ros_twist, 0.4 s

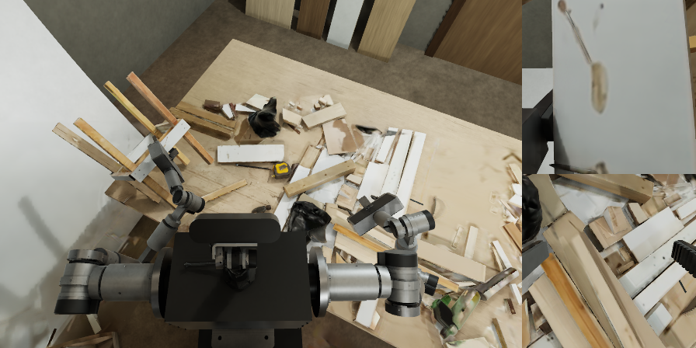R 318 -410 271, 58 -2 -81, 45 -82 35, 92. L 554 340 317, 87 42 -27, -16 -27 -95, 46. Camera -144 -38 1314, 49 -1 -87, -1 -100 1

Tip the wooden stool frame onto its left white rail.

right_twist: {linear: {x: 0.000, y: 0.000, z: 0.000}, angular: {x: 0.00, y: 0.00, z: 0.00}}
right_gripper: {position: 0.092}
left_twist: {linear: {x: 0.018, y: 0.091, z: -0.016}, angular: {x: -0.52, y: 0.34, z: -0.10}}
left_gripper: {position: 0.003}
